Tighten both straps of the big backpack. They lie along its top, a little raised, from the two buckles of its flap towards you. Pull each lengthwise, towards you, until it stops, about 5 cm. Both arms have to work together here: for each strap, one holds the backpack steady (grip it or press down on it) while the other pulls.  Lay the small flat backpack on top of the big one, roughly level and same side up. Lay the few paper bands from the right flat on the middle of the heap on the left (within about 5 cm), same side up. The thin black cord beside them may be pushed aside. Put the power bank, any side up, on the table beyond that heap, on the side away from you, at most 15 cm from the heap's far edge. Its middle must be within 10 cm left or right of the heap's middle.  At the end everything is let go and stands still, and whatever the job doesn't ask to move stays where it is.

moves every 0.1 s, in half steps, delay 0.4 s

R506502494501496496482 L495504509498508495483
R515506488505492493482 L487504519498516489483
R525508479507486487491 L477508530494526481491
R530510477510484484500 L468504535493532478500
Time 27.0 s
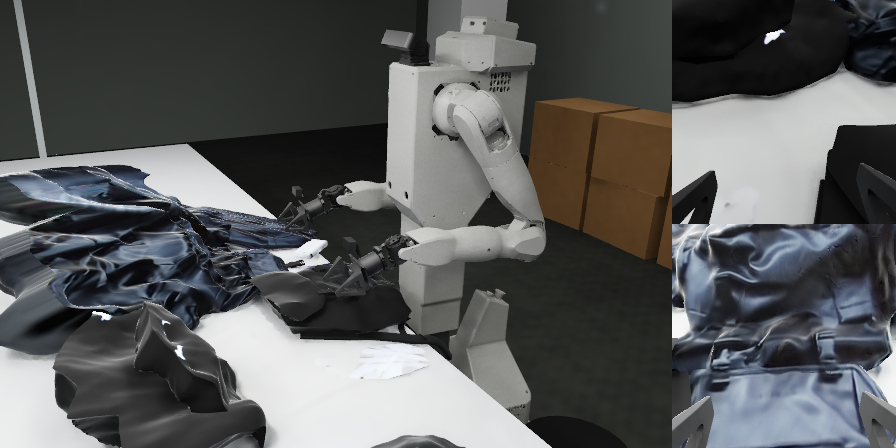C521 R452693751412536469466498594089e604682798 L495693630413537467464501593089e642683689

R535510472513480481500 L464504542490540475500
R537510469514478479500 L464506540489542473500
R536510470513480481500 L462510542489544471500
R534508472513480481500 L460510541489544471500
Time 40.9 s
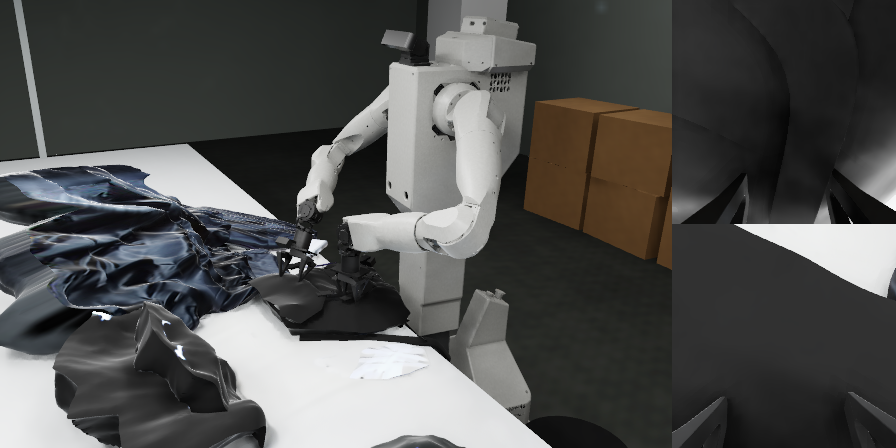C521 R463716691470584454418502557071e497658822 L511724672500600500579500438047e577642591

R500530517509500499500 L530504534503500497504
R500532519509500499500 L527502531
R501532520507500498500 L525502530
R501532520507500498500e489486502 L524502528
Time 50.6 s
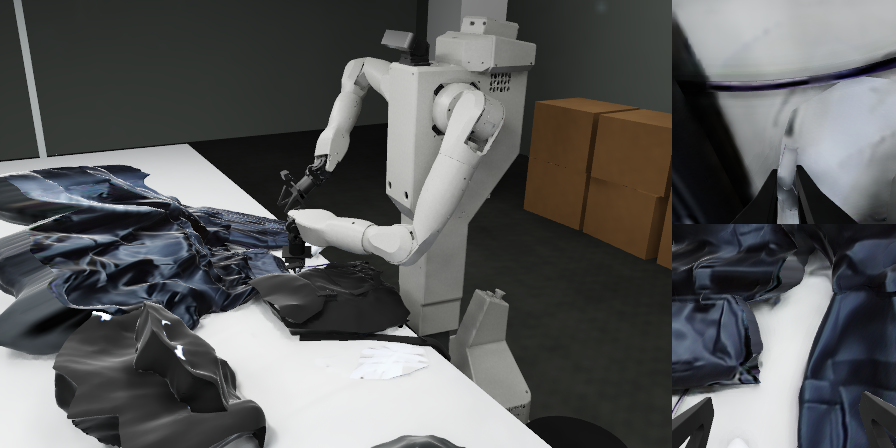C521 R449696803428564473466500594089e529583882 L466739751499597526600501502012e551680670

hold
hold
hold
L501490526
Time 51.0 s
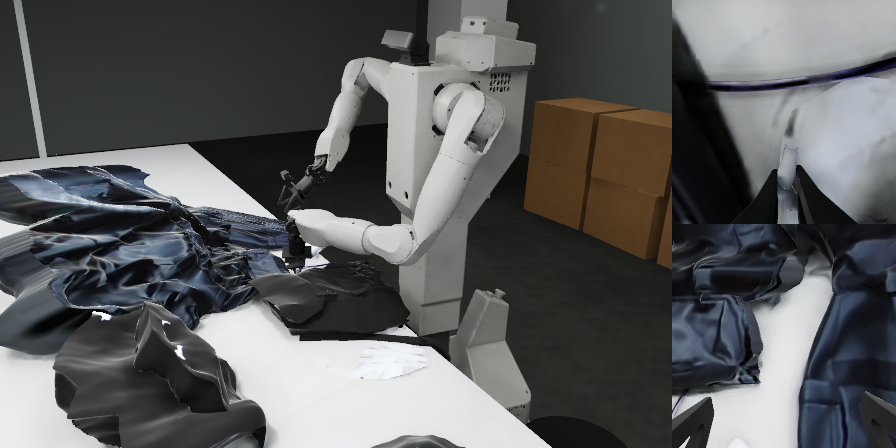C521 R449696803428564473466500594089e529583882 L466739751499597526600500502011e551680670

L503482550
L503442550
L498400542
L482372519
L470366502499500508500e459476485
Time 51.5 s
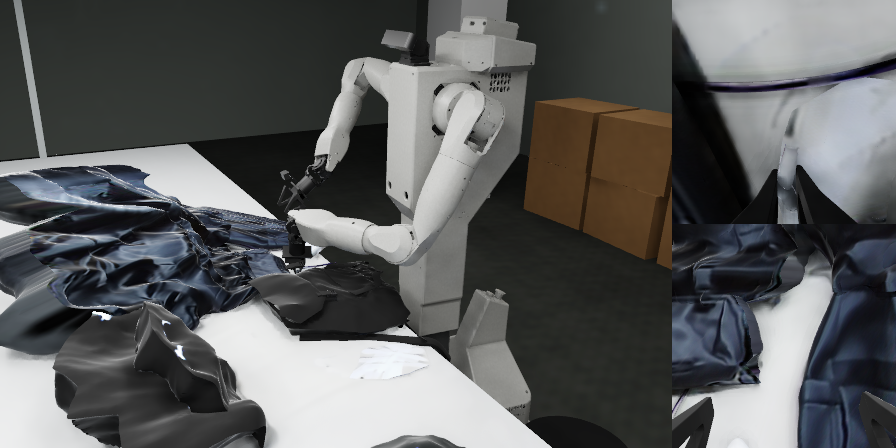C521 R449696803428564473466500594089e529583882 L467739753499597525600500503012e550680671

L479372499e459474485
L485378505
L493398508
L484410503
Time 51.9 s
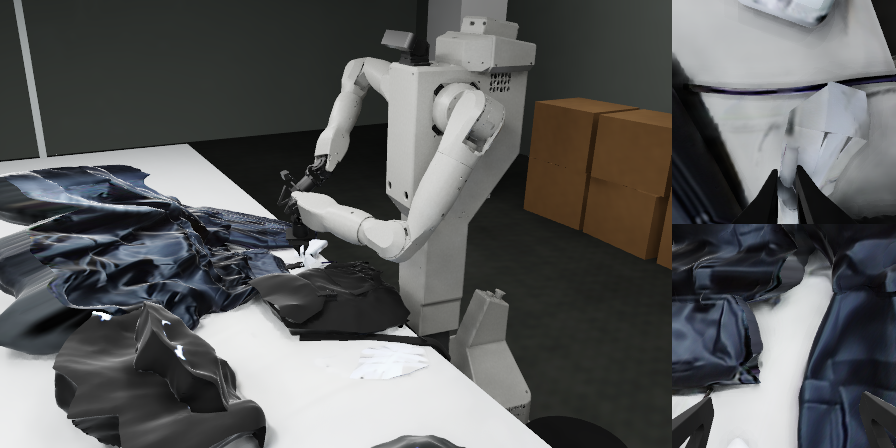C521 R449696803428564473466500594089e529583882 L469719760502597525600498501012e545677671

L485448499
L488478498
L494494498
L496496501
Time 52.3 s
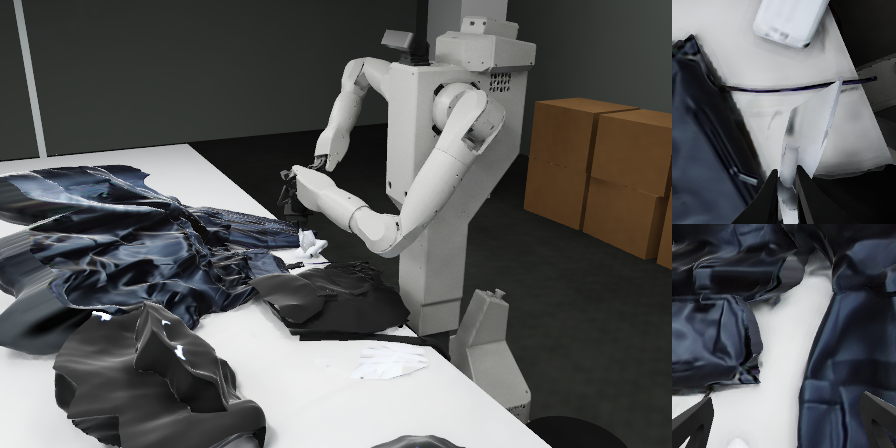C521 R449696803428564473466500594089e529583882 L468700761501597526600498501012e538672669

L496498499
L494498498
L496498499
L496498499
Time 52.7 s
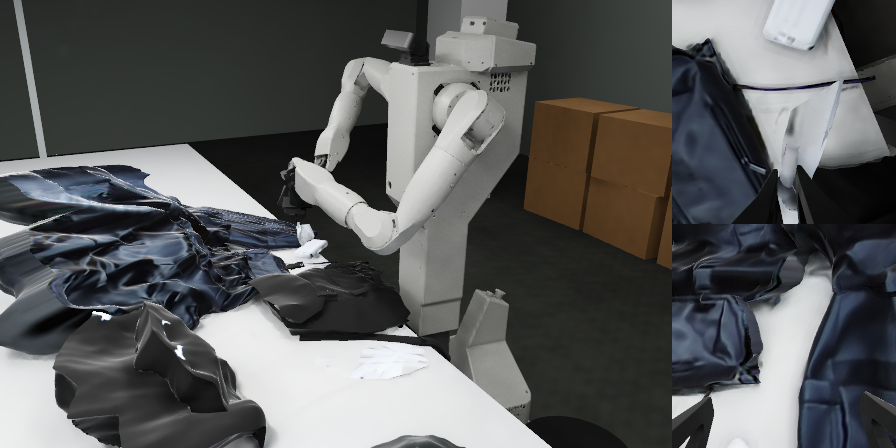C521 R449696803428563473466500594089e529583882 L467697761500597525600500501011e537671667

L496498499
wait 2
L507484486507506498500
L517470470511512498500
L528446444520520499500
L540436429524526498500
L551436412523522495500e527488389
L551444399518516496500e528478374
L553462377510502497500e544472361
L547470357502490501500e562472357
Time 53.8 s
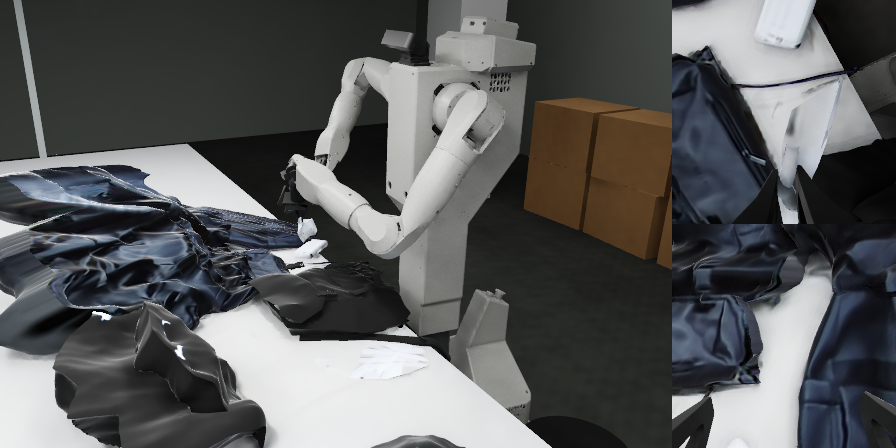C521 R449696803428564473466500594089e529583882 L472687752504593537599500488011e540671658

L553488347496478501500e578468354
L561496341492472497500e593464353
L564498332490468499500e608456352
L568500321488466498500e623450353
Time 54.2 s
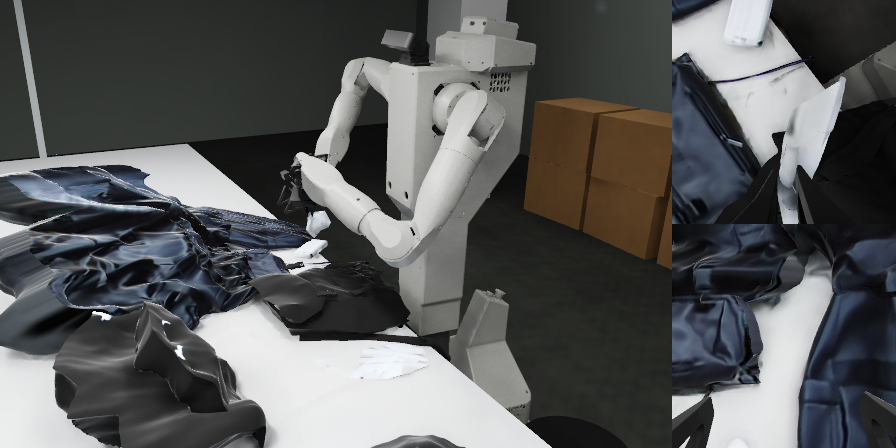C521 R449696803428564473466500594089e529583882 L480679735508589544599500484011e547668639

R504504501500498500500 L574504312488464498500e639444354
R506506500500494500500 L578504305487462495500e654436360
R512512502503490499500 L582504296487458495500e667428365
R518516504503488499500 L586504289486456497500e680420371
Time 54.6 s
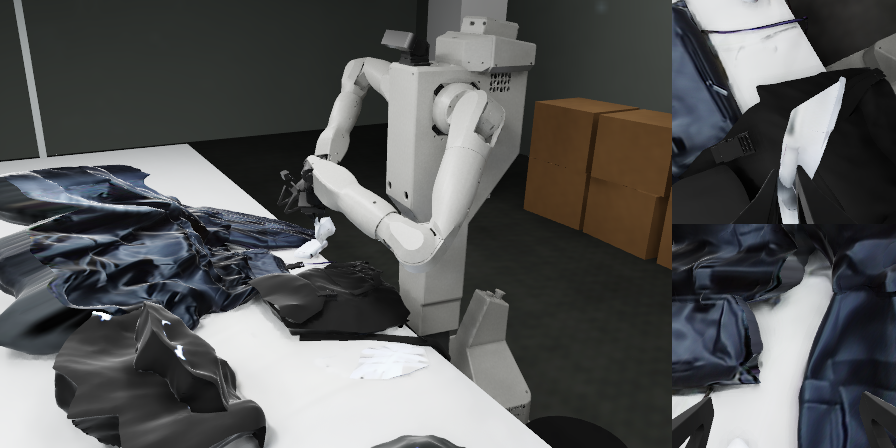C521 R449696803428564473466500594089e529583882 L486678715502591542600499497011e558664620

R521518506503484497500 L591504282484456496500e692410380
R523520506503484497500 L595504275485454495500e702400387
R523520508503484499500 L599504270483454494500e708388398
R523522506503484499500 L603504267483452494500e711376408
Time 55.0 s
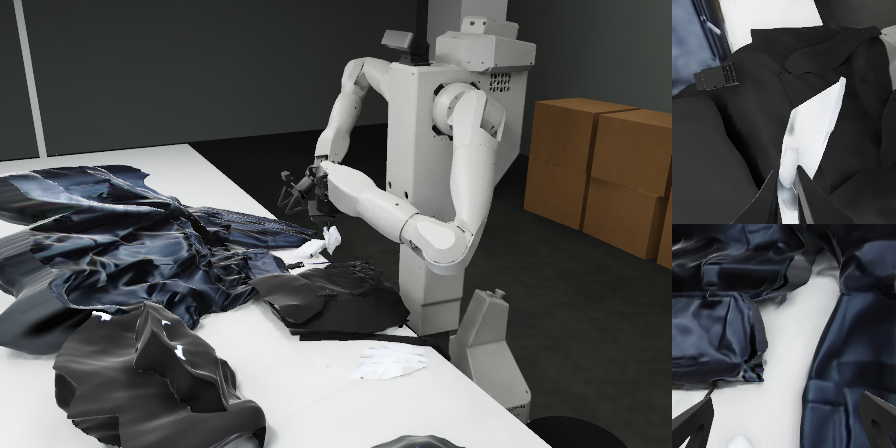C521 R450697803429564469460500591089e530583882 L493679693496592539599499513011e574658605

R523522506503482497500 L610508265483454494500e715360416
R521520506503482497500 L618510266481454493500e714338424
R521520507503484499500 L640526282483462494500e718308431
R523520506503484499500 L663538293485468495500e716256431
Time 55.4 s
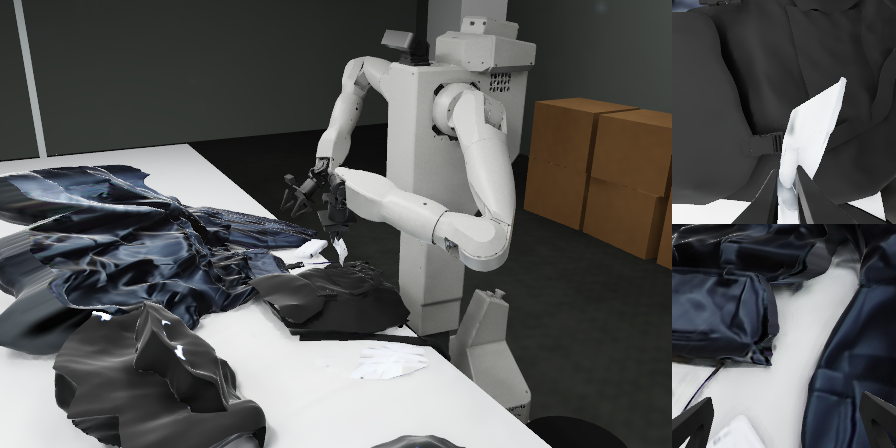C521 R455701803435565461449500586089e530582882 L501679670490594534596499529011e594649594

R526522505503484497500 L688554306487474495500e712212436
R522520504501484498500 L716570312487480495500e759286489
R522520504501484498500 L743580307487482495500e797342543
R521520506503484499500 L762586303488480498500e829398601
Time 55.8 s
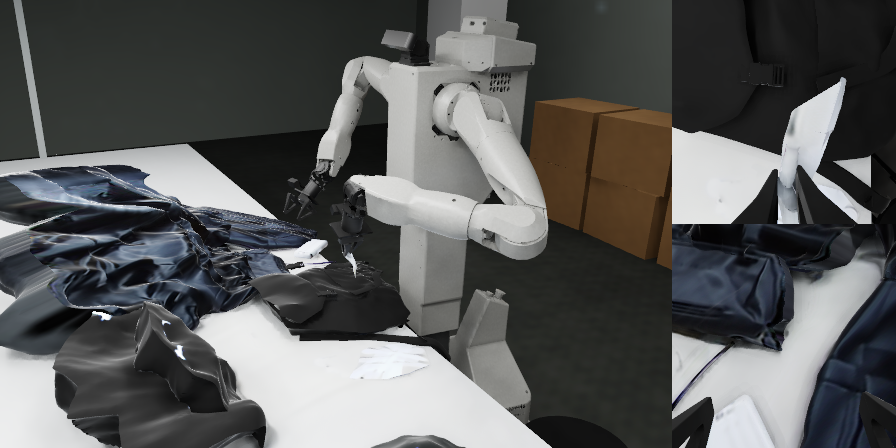C521 R459705804441566454438499579089e530582882 L509681652487595529591499543011e611638587

R522518504503484499500 L755606304490480499500e823450630
R520520503503484499500 L747628304492480497500e817504660
R523522502501484498500 L705636308494478500500e784560663
R523522502501484498500 L659638311494474500500e753618667
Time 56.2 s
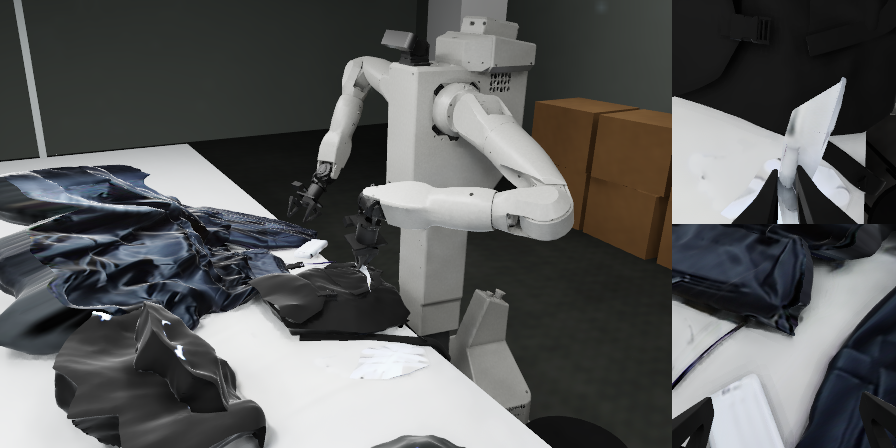C521 R463708805447568449429499571089e530582882 L519687643488596527591500542011e622623582

R523520502501484496500 L605630314492472504500e725672668
R523518502503484497500 L559626334494474506500e696722666
R521520501503484499500 L523624359495478507500e668760664
R523520502501484498500 L499622385498482506500e648788663
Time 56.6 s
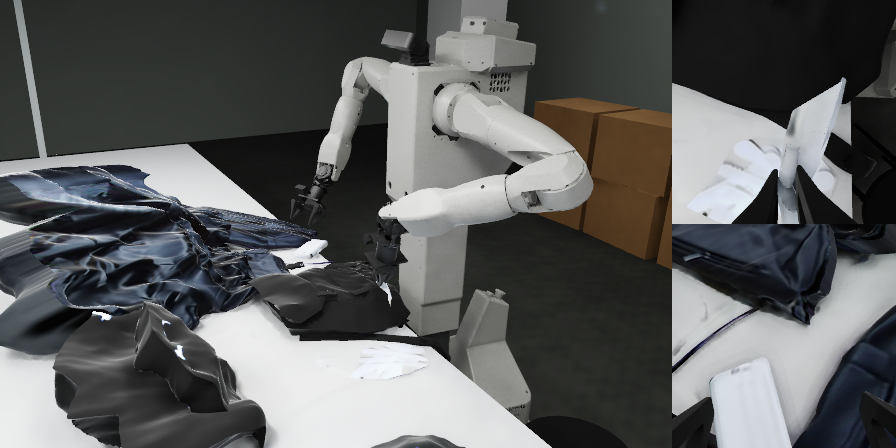C521 R467712805454569444422499562089e530583882 L535700636492596527592496540011e628606578

R515514501501490498500 L502622405499486504500e643794664
R515514501501490498500 L509646416503486499500e630810665
R511508500500492500500 L511644421501486496500e627806667
R515512501500490500500 L494650415501486498500e613814670
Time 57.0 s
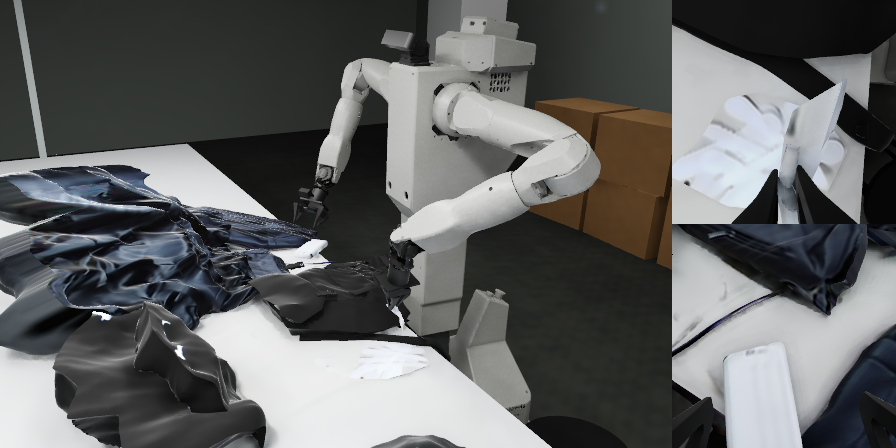C521 R471715805462570440415499553089e530584882 L534705622487597522589502545011e630600578

R511508500500494500500 L500642417501484498500e612798668
R513512500501492498500 L500652411501482496500e598792667
R515514499501488498500 L502660405503480492500e581778665
R515514501503488499500 L508658401501476490500e567750656
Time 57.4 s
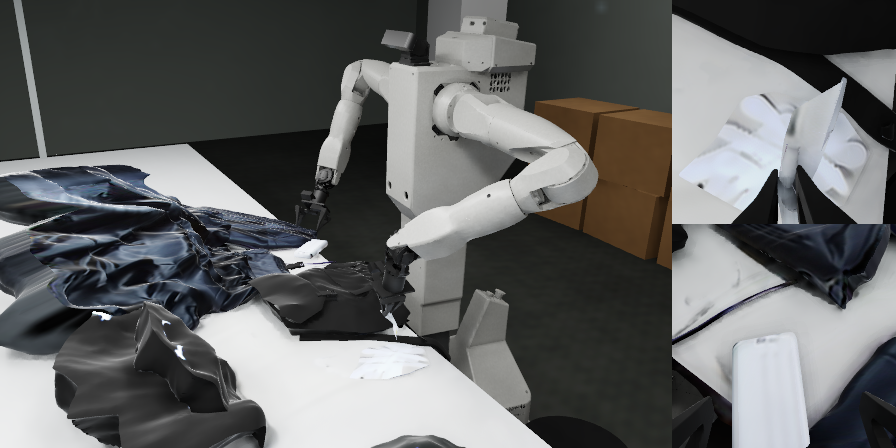C521 R472717806466571438412499548089e529585882 L532710621487596523590502544011e629606579

R513512500500492500500 L510652400500476489500e551720643
R511508500 L515636410500478489500e540686627
R509508499500496500500 L519618424502480488500e529652610
R507506498 L524596445501482490500e522614587
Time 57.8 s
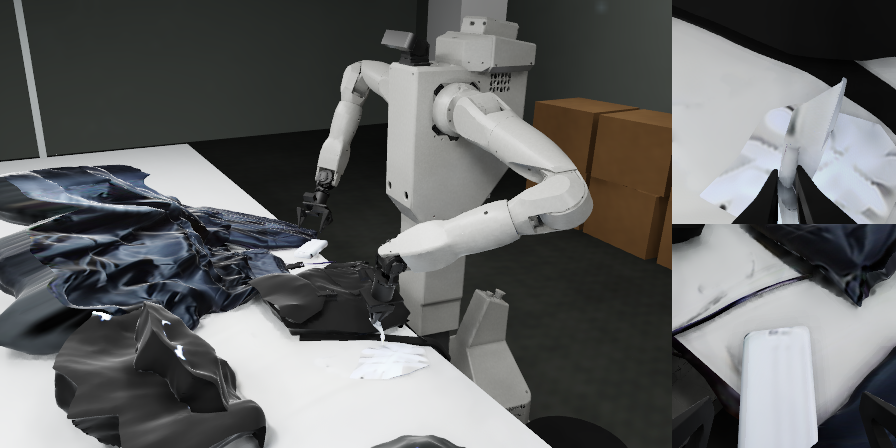C521 R475719806471572436409499541089e529586882 L524718619484596524591505541011e631625586

R504502499 L525574465503486491500e516578563
L520546490505492493500e509546539
L509518505
L500500506
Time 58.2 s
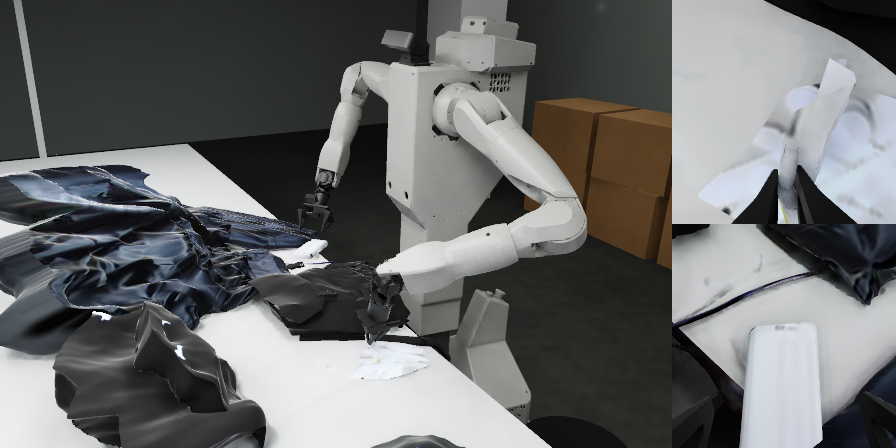C521 R476720806473571436408499538089e529587881 L523730608485597521588503547011e634642595

hold
hold
hold
hold
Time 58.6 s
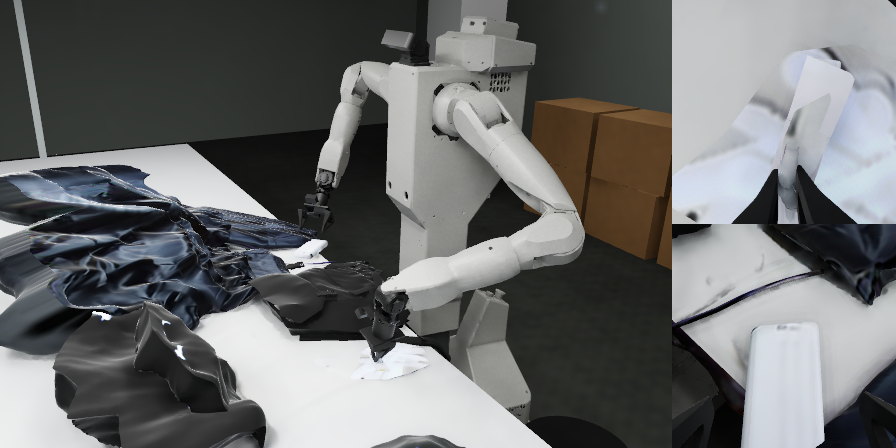C521 R476720806473571436408499538089e529587881 L526736607487597523586499551011e635649602

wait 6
L504480501
L506460502
L512436502
L520428505
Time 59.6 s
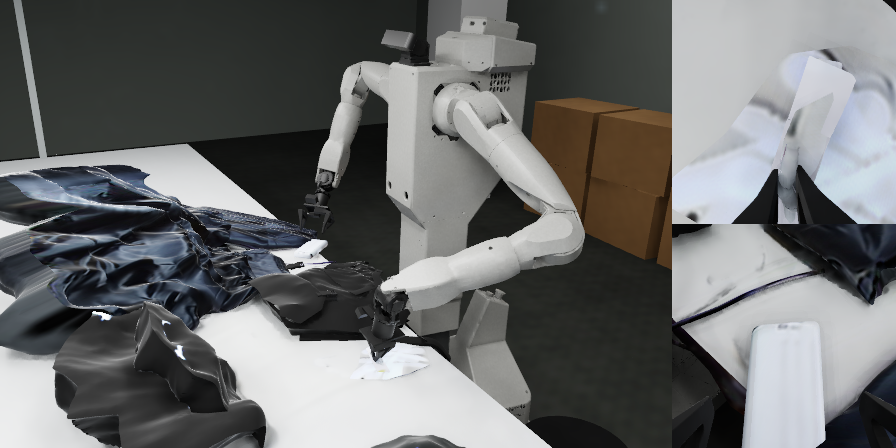C521 R477720806473571435408499538089e529587881 L526736607487597523586499551011e636649601

L526426509
L531428513
L541446517
L540472519
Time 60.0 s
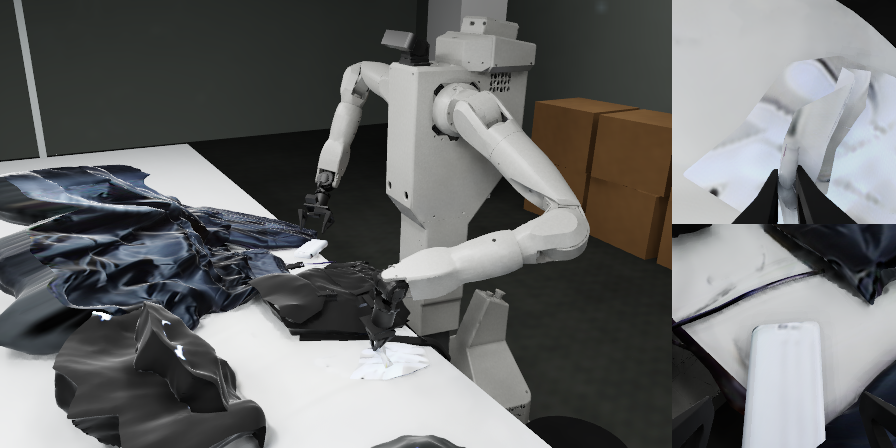C521 R477720806473571435408499538089e529587881 L526726607486596523586501551011e638644599

L542482519
L538484520
L549482524
L566482530
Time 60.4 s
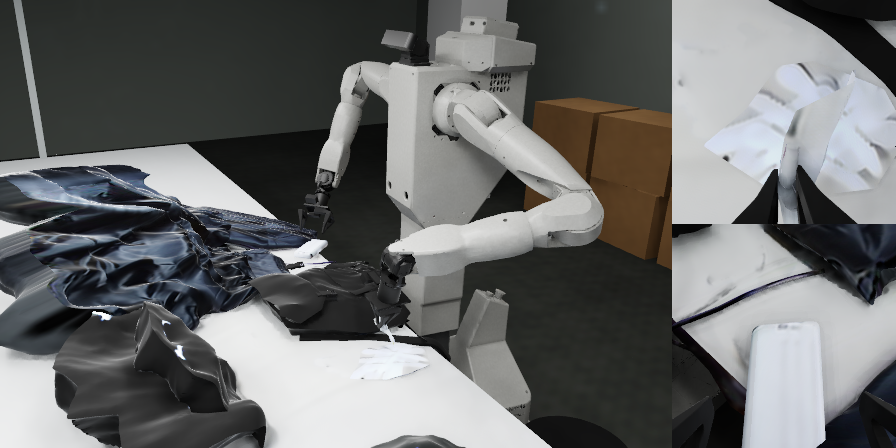C521 R477720806473571435408499538089e529587881 L530710608485597522587502550011e643634595

L559490530e556494533
L574496537e571506551
L581500542
L564506534
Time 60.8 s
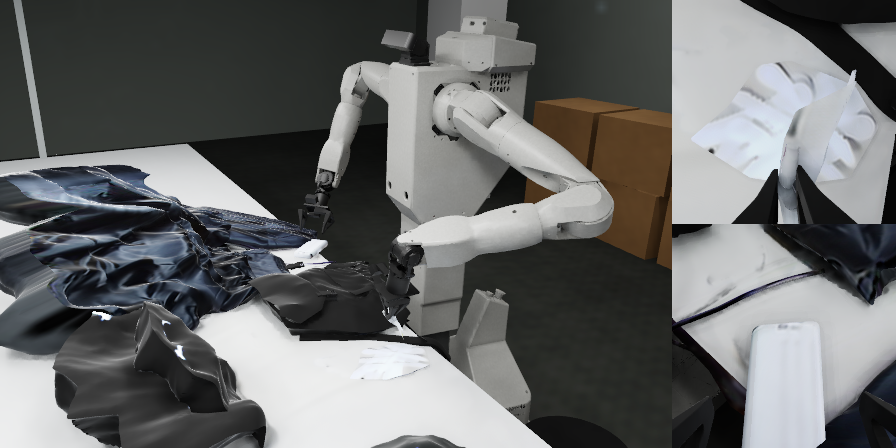C521 R477720806473571435408499538089e529587881 L535706611485596522587502550011e649630596

L558510529e556532569
L549510524e553544578
L541508523e549546581
L536508524
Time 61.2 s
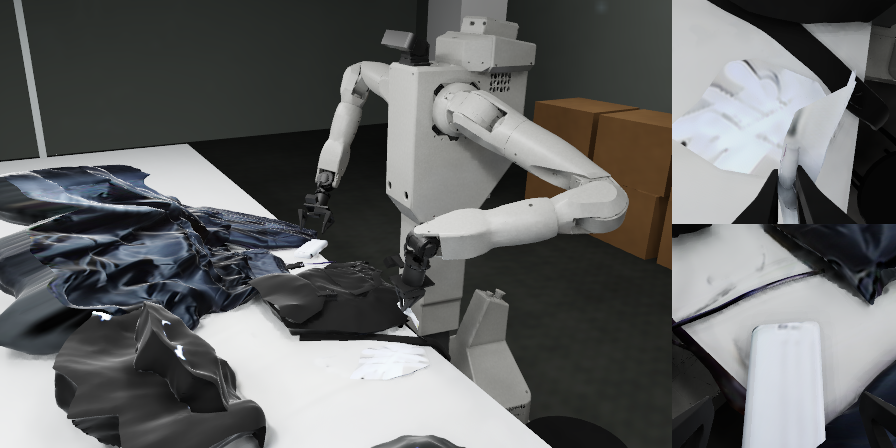C521 R477720806473571435408499538089e529587881 L548703617487597522586500551011e661631605

L526506516
L521504507e519534554
L517504506e517548566
L513504511e517550570
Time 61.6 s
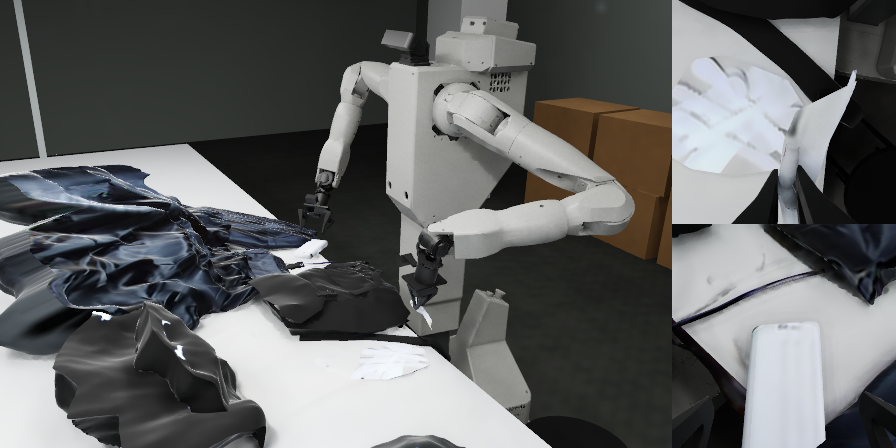C521 R477720806473571435408499538089e529587881 L556704621487596523586500551011e668636616

L512504513
L514504509
L515502505e511526546
L513504505e506534553
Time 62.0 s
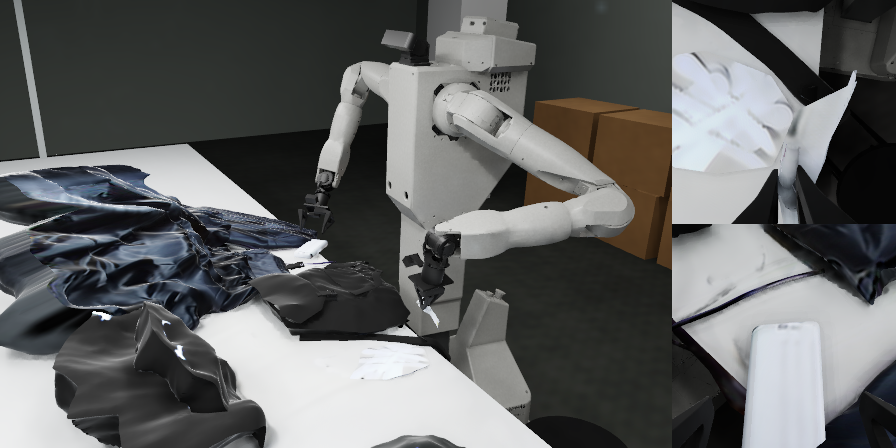C521 R477720806473571435408499538089e529587881 L559705622488597523586499550011e672641624

L506504508
L498502506
hold
hold
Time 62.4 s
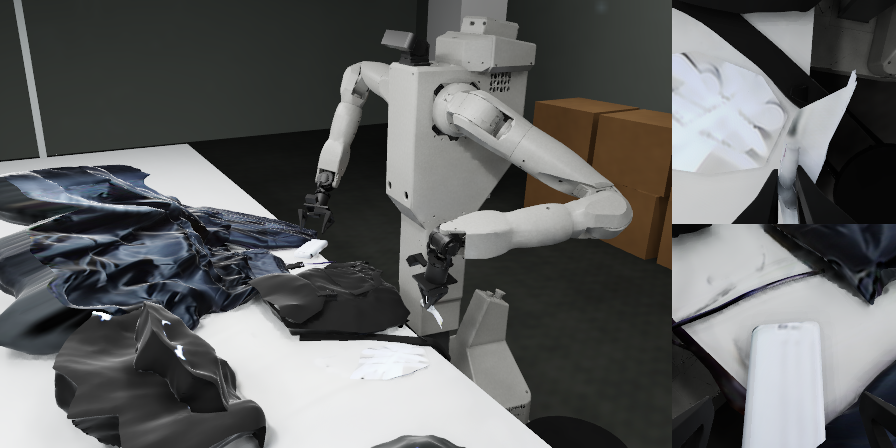C521 R477720806473571435408499538089e529587881 L562705623488597522586499550011e674645631

hold
L491510495
L480522491
L466534482
L458538474e458536487
L451536470e451538482
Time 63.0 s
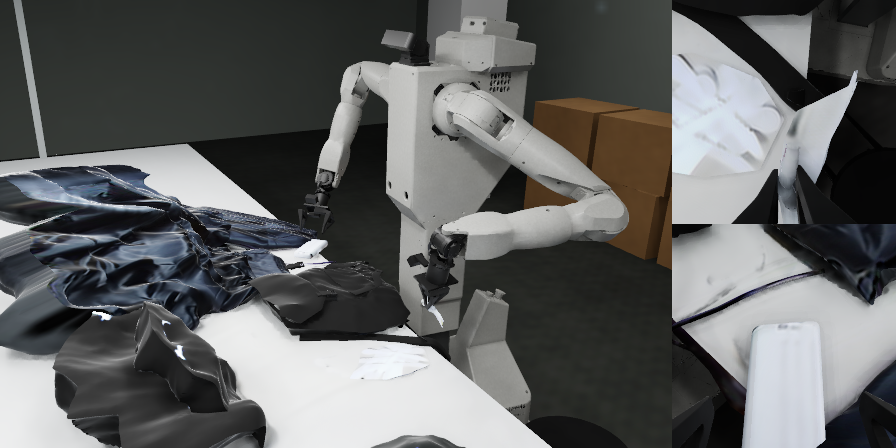C521 R477720806473571435408499538089e529587881 L562706624487596523586499551011e673648634

L445530470
L446530472
L447528470
L445530470
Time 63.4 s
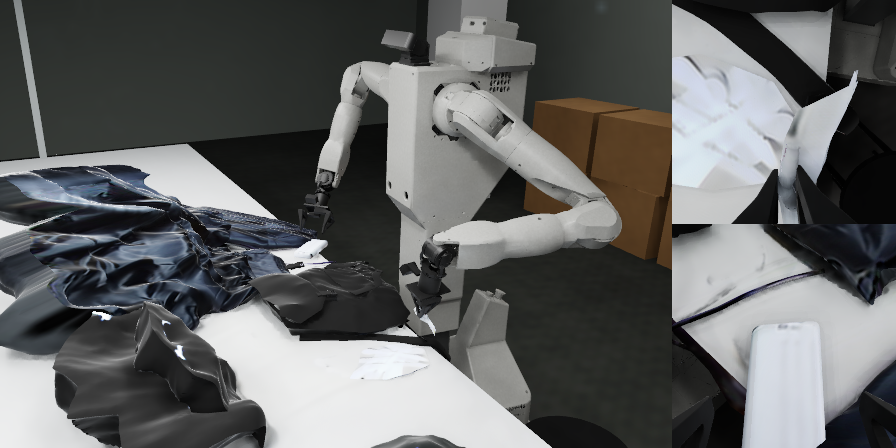C521 R477720806473571435408499538089e529587881 L554713620488597523586499550011e666653631

L447530470e449514465
L448532468e450512467
L450532467
L449536469
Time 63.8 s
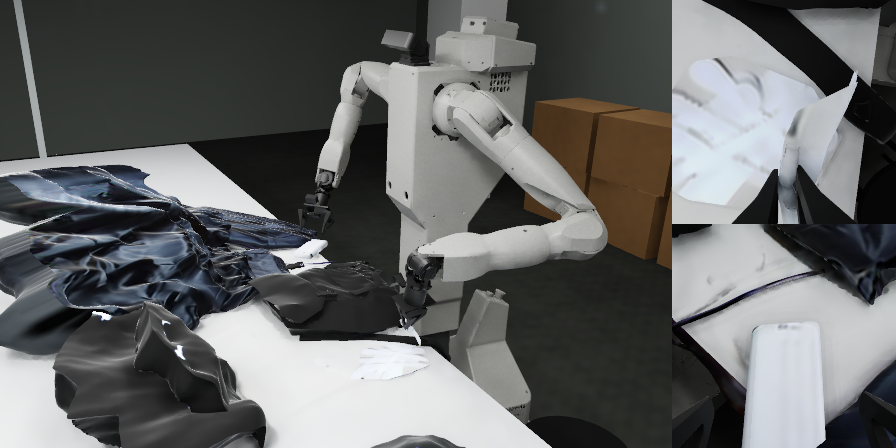C521 R477720806473571435408499538089e529587881 L545719617488596524586499550011e657658627

L453536477
L472524484
L476518485
L479520488
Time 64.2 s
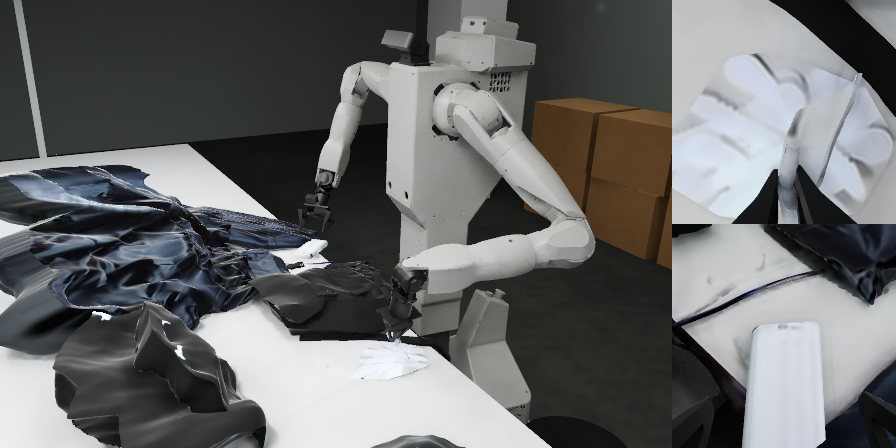C521 R477720806473571435408499538089e529587881 L535726612488597523587499550011e647662622

L479524488
L480518491
L486512493
L489512494
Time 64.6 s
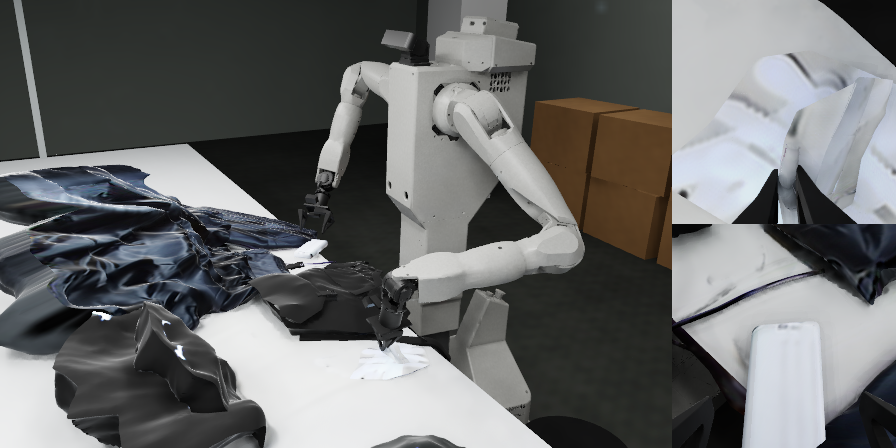C521 R477720806473571435408499538089e529587881 L530731609488597523586499550011e641665621

L491512495
L491514495
L489512496
L489512496
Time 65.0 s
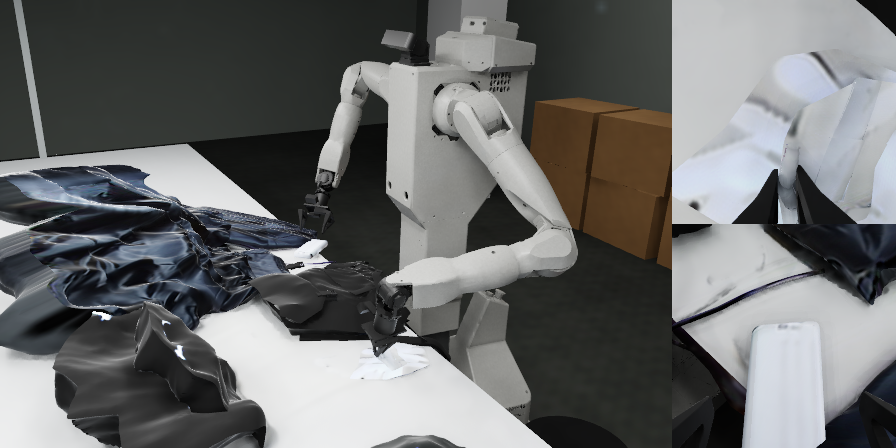C521 R477720806473571435408499538089e529587881 L527733608487596523586499550011e637666621

L493508495
L497506497
L501504498
L500504500
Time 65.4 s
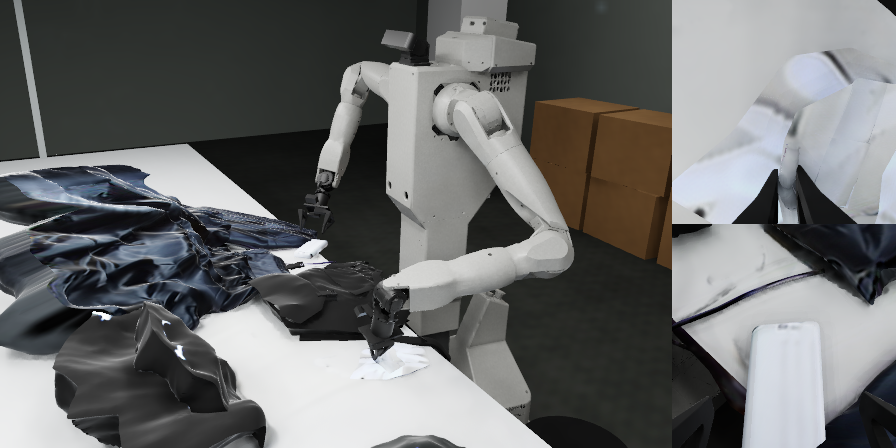C521 R477720806473571435408499538089e529587881 L525735607487596523586499550011e636667621

L502504501
L502504501
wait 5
R499506497505500498500 L500500500500500500533
R498510495508500496500 L500500500500500500533
R496518492513500494500 L500500500500500500521
R495518485515500495500
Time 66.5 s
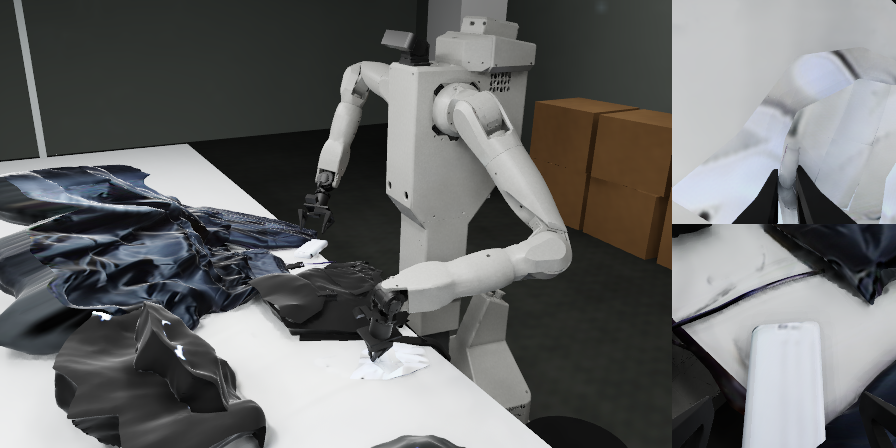C521 R477720806473571435408499538089e529587881 L524735606487596523586499551011e635668621

R494522481517500493500 L500478500
R490522480518498492500 L500456500
R488526479520498492500 L512426491
R490528480519500494500 L525408477501500503500
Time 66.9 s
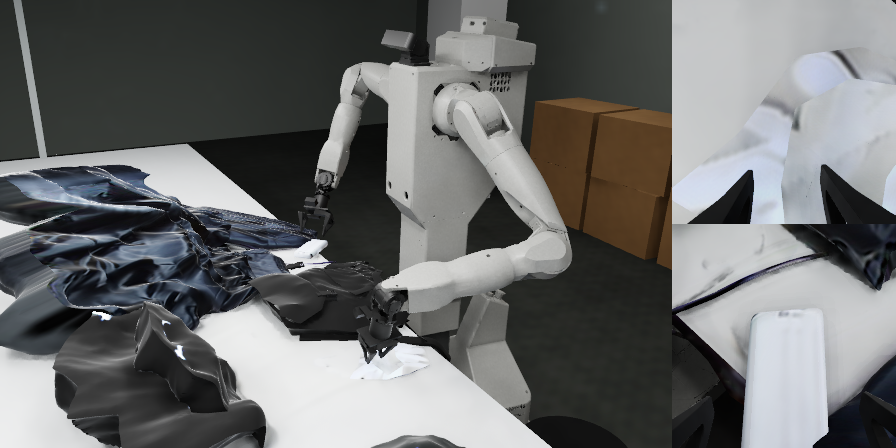C521 R477724806476578442408500538089e528589881 L524735606487596523586499551042e635667621

R494534481513500494500 L557414459
R493540483508500496500 L581434451504502501500e577430470
R491536490 L599448448506502500500e585424477
R492530493 L608448443506502500500e586424486
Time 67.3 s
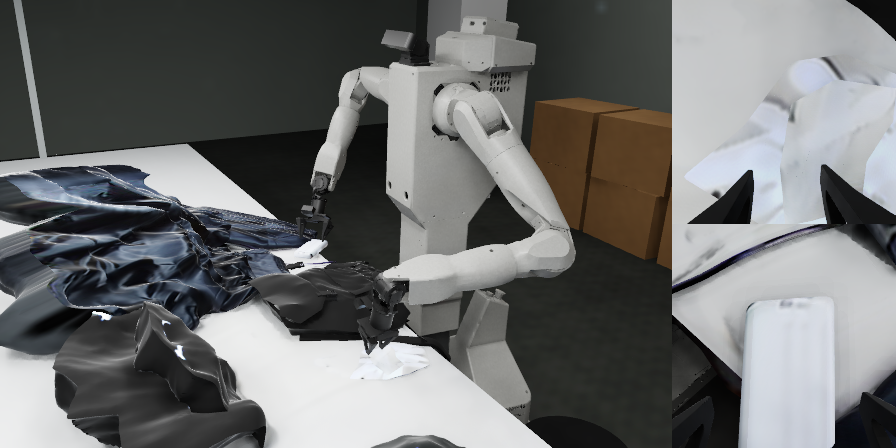C521 R476730804482587454407500538089e527595880 L526723604486596523586500551042e639664618

R495520496 L604444440e582432497
R494516498 L604444442506502500500e575442505
R496508499 L594452451506502500500e562454510
R496502501 L580462461e548466513
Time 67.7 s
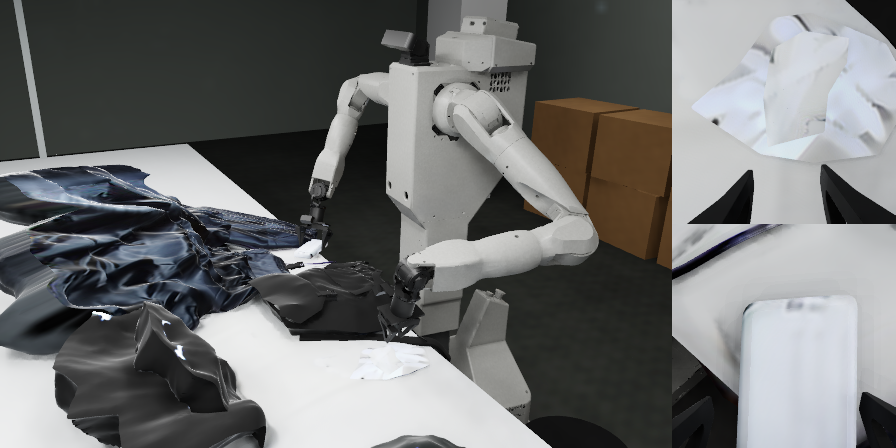C521 R476736801484589457407501537089e526602879 L538713596484595525586501551042e649655615

L552482480
L528494499
L512496502
L503494499
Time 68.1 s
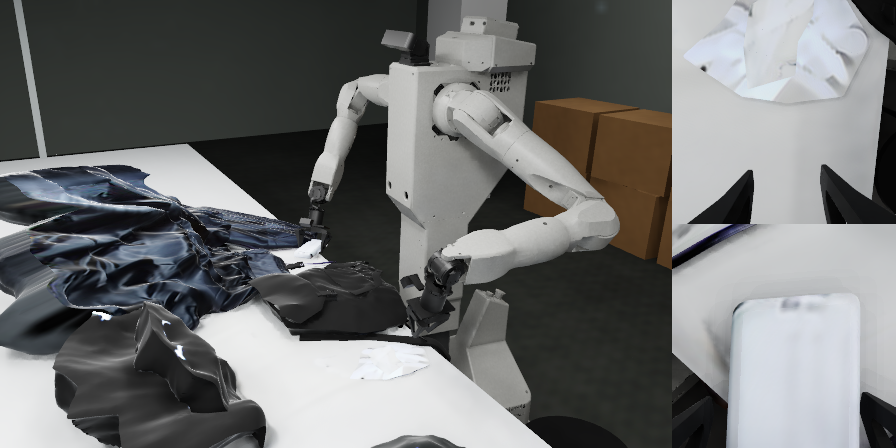C521 R475738801483589457407501538089e525604878 L555701582482595527586502551042e660646616

hold
hold
hold
R500500500500500500460
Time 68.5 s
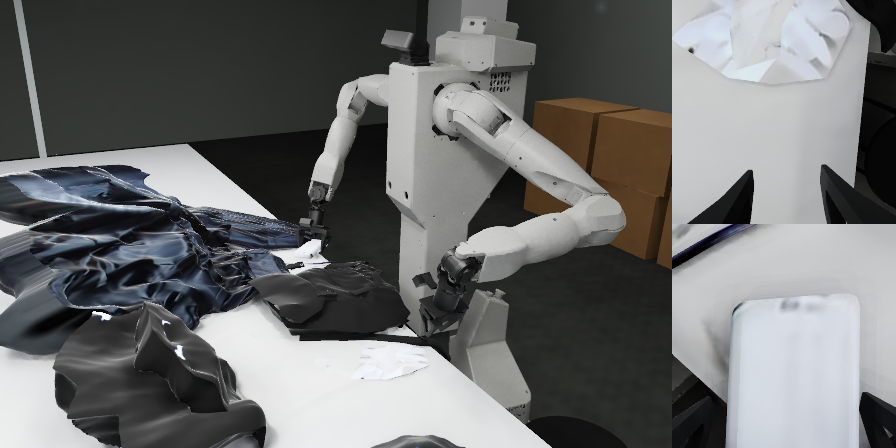C521 R475738801483589457407501538089e525604878 L559701582483595528586501550042e663644617

R500500500500500500460
R500500500501500498460
R503500499501500498460
R503500499500500500460
R500502500500500500460
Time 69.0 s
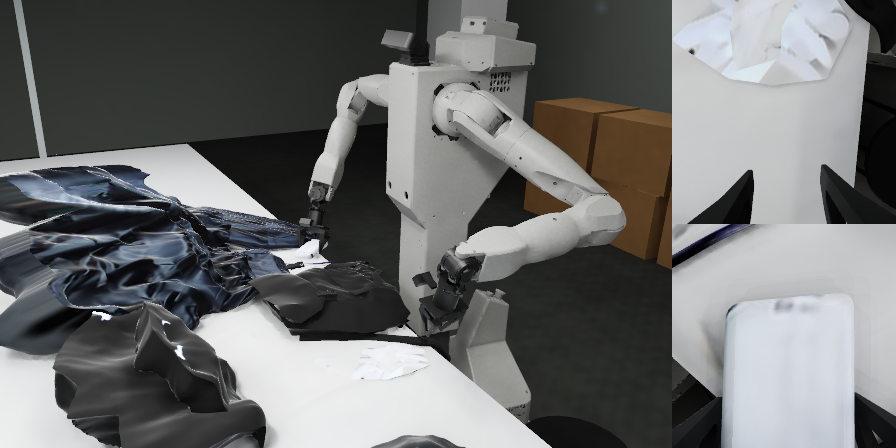C521 R475738801482589457408500538074e525604878 L559701582483594528586500550042e663644617

hold
hold
hold
hold
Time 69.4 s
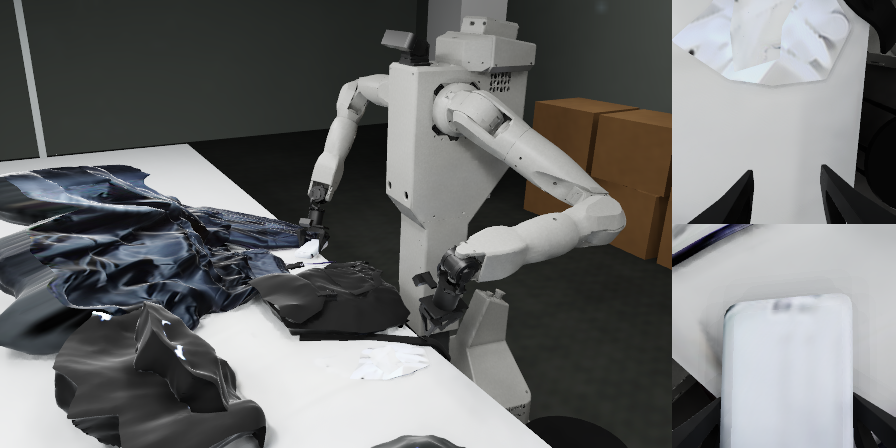C521 R475738801483589458407500538074e525604878 L559700582483594528586500550042e663644617

R511486483
R518472466
R519428464
R509392474
R485364482
R475358476502500507490
R474384429500496506490
R475414393499494504490
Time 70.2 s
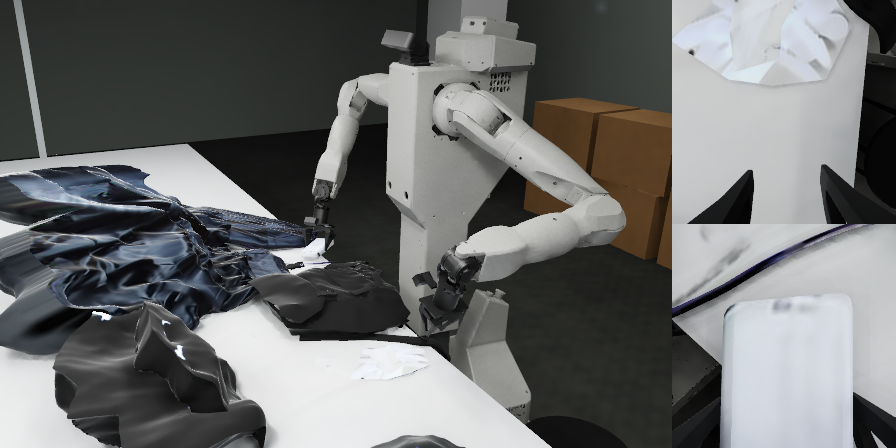C521 R482729794487589457407504537074e526599879 L559701582483594528586500550042e663644617

R471446368495492502490
R482470402493494502490
R479478403495494502490
R473476391
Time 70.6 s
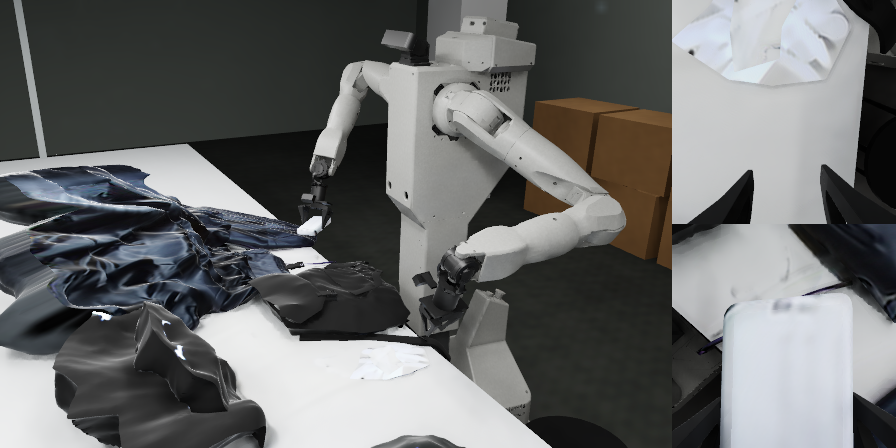C521 R477708786484591461407500537074e526590880 L559701582483594528586500550042e663644617

R457464359499494504490
R460456328492490504490e445646429
R462460327495490502490e438648412
R462464321495490502490e428648392
